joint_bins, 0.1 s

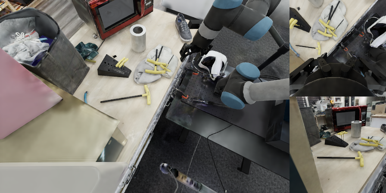R joints -184 -122 122 -97 -82 44, 308 148 223, 13 13 -98, -73 -66 -18, 74. Camera 290 653 798, 19 -35 -92, -88 -47 0

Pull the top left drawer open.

142 131 137 109 130 147 200
